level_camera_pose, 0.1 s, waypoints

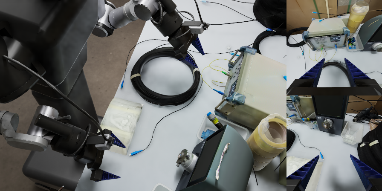R -80 875 298, 80 59 -11, -13 0 -99, 103. L 208 777 659, 69 63 -37, -47 0 -88, 71. Camera 1004, 0 84 54, 100 0 0
R480719325580559489487500401103 L552694415569563463453500412071

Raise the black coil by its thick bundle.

L543701415565566463450501414070
